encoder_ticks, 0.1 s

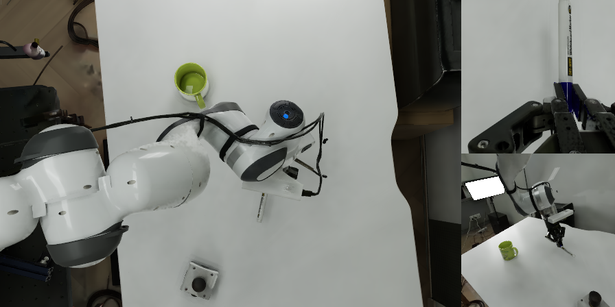R joints 5 67 5 -78 -34 132 -39, 652 34 85, -9 -36 -93, -95 31 -3, 15. Camera 572 21 1421, -1 7 -100, 100 -10 -1
2106,2813,2099,1162,1666,3547,1608,15

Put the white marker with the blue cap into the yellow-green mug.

2040,2645,2162,958,1689,3610,1563,0
